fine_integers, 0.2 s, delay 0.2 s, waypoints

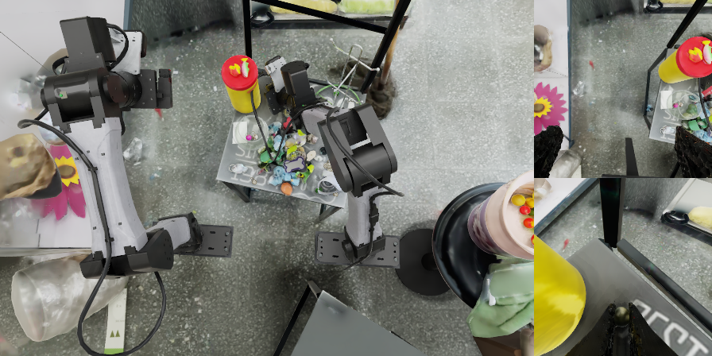R 427 32 14, 55 49 -68, 60 -79 -8, 13. L 273 261 318, 46 2 -89, 3 -100 -1, 94. Camera -30 -17 982, 20 4 -98, 6 -100 -3
42690,3154,1419,-24889,-7869,-10483,1330,27330,26064,31812,-30365,-463,-7474,9400

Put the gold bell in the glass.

36841,37,5790,-25898,-8692,-9431,872,27327,26054,31827,-30367,-462,-7481,9400
